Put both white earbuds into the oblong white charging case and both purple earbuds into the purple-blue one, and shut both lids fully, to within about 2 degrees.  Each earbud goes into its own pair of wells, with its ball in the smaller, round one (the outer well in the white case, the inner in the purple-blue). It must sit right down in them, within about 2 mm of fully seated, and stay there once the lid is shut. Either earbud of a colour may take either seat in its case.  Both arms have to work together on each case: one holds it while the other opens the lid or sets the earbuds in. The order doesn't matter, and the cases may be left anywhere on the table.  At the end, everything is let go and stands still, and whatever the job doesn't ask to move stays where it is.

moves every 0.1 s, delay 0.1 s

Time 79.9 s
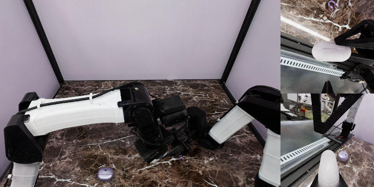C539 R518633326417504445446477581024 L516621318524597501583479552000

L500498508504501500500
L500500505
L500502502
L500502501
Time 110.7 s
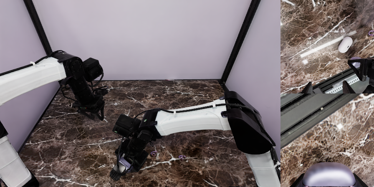C539 R485654327459591490424472559065 L458621358523597492592476468044

R474463529501527528500
R474461530500527529500
R474459530500526530500
R475458530499526531500
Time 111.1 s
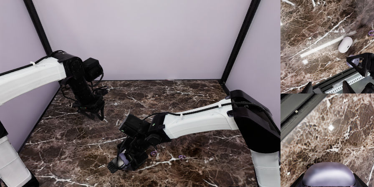C539 R482653331444583498444464575065 L458621358523597492592476468044

R476457530498525531500
R476455530497525532500
R475452530497524533500
R477451530496524534500
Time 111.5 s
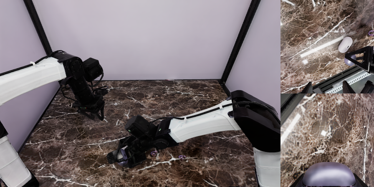C539 R479653335432573505466463586065 L458621358523597492592476468044

R477449530496523535500
R478447530495522536500
R479446531494521536500
R480448530494520536500
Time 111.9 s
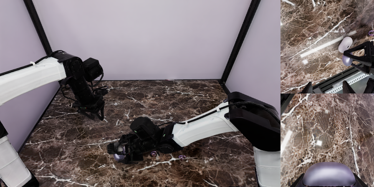C539 R476650339421560511486465593065 L458621358523597492592476468044

R482452529493520536500
R485458528492519535500
R487464528491518534500
R489464528490516534500
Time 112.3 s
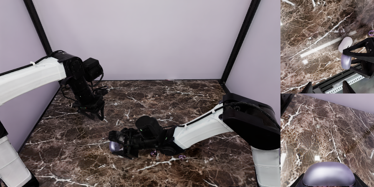C539 R472644344411542519508474596065 L458621358523597492592476468044

R490461527490515535500
R487457528490514536500
R485456529490514536500
R488457525494512530500
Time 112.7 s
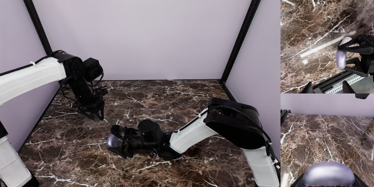C539 R468645348406525524523492597065 L458621358523597492592476468044

R484453523498510525500
R483448522501508521500
R482448522503507518500
R484456520503506515500
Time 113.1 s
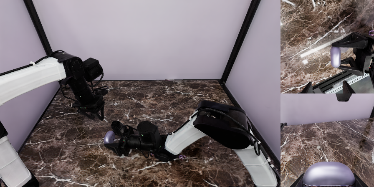C539 R465642351405517527527499596065 L458621358523597492592476468044

R488465518503506512500
R490471517503506511500
R491473516502506510500
R491473516502506509500
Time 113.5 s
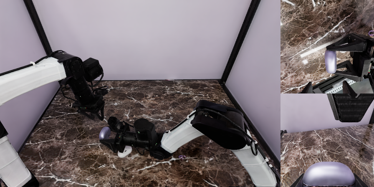C539 R460639353405512527527500596065 L458621358523597492592476468044

R492473516502506509500
R494472515502506509500
R497474514502506509500
R499476513502506508500
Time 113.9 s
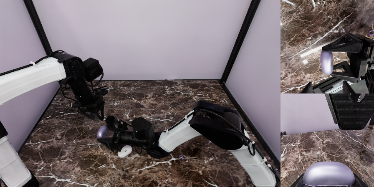C539 R459638354404511527527500596065 L458621358523597492592476468044

R499475513502506508500
R499474513502506508500
R499474513502506508500
R499475511502505508500
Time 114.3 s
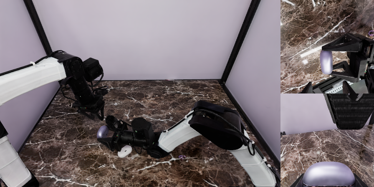C539 R458638355405511529529500596065 L458621358523597492592476468044

R500479508502504507500
R500483504502502506500
R500487502502501504500
R500491500501500503500
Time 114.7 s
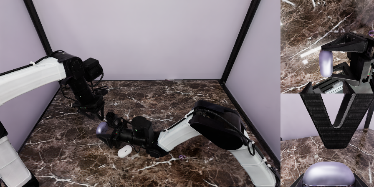C539 R458634357406506532532501595065 L458621358523597492592476468044

R500494500
R500496499
R500497499
R500498498
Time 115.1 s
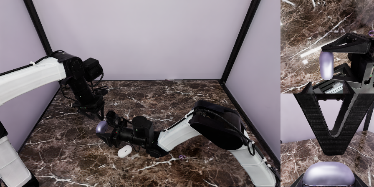C539 R458633357406504533533501595065 L458621358523597492592476468044

R500498499
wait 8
L503507500500500502500
L504513501
L505517502501500503500
L505520502501500503500
L506518502
R500502500 L506517503
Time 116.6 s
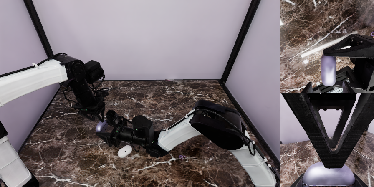C539 R458632357406504533533501595065 L458624358521597492592477468044

R500503500 L505515503
R500503500 L505515503
R500503500 L505516501
R500502500 L505516501
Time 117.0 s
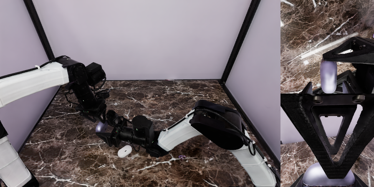C539 R458632357406504533533501595065 L459626359522597493592477468044

R500502500 L504514501
L503511501
L503510501
L502510500
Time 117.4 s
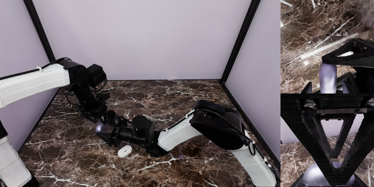C539 R458632357406504533533501595065 L459628359522597494592477468044

L502509500
L502509500499500503500
L502508500
L501506500
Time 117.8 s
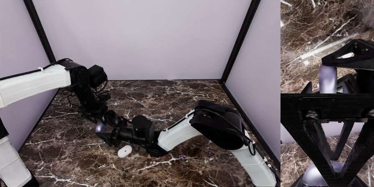C539 R458632357406504533533501595065 L460629359520598493592479468044

L500502501
hold
hold
hold
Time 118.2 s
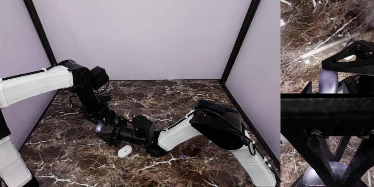C539 R458632357406504533533501595065 L460630359519598493593479468044

L500499500500500500495
L500499500500500500495
L500499500500500500490
L500499500500500500490
L500499500500500500490
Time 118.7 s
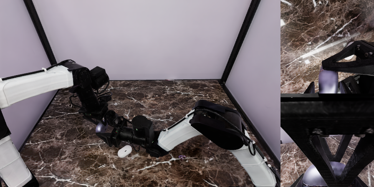C539 R458632357406504533533501595065 L460630359519598493593480468032

L500499500500500500490
L500499500500500500490
L499499500500500500490
L499499500500500500495
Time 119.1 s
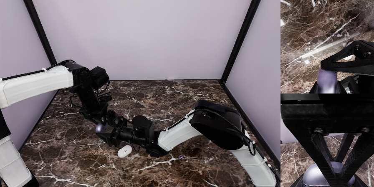C539 R458632357406504532533501595065 L460630359520598493592479468026

L499499500500500500495
L499499500500500500495
L500499500500501500505
L500499499
hold
R500500500500500500527
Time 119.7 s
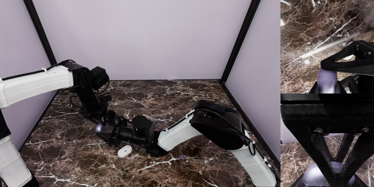C539 R458632357406504532533501595065 L460630359520598493592479468026

R500501500500500500527
R500500500500500500520
hold
hold
